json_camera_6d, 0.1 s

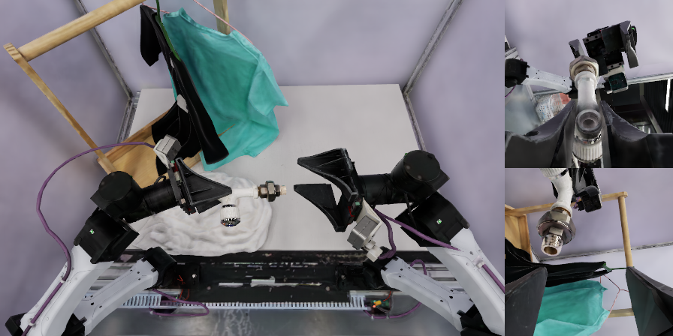R 96 21 582, -100 6 -2, -2 -63 -78, 79. L -55 45 604, 93 -35 12, -2 -36 -93, 23. Camera 970, -4 -49 -87
{"right": {"position": [0.096, 0.021, 0.582], "rotation": [0.064, 0.775, -0.629, -0.021, -0.629, -0.777], "gripper": 0.079}, "left": {"position": [-0.055, 0.045, 0.604], "rotation": [-0.369, -0.866, 0.338, -0.015, -0.358, -0.934], "gripper": 0.023}}

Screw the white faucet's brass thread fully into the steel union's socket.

{"right": {"position": [0.093, 0.028, 0.595], "rotation": [0.076, 0.864, -0.497, -0.029, -0.496, -0.868], "gripper": 0.080}, "left": {"position": [-0.057, 0.039, 0.592], "rotation": [-0.377, -0.790, 0.483, -0.077, -0.493, -0.867], "gripper": 0.010}}
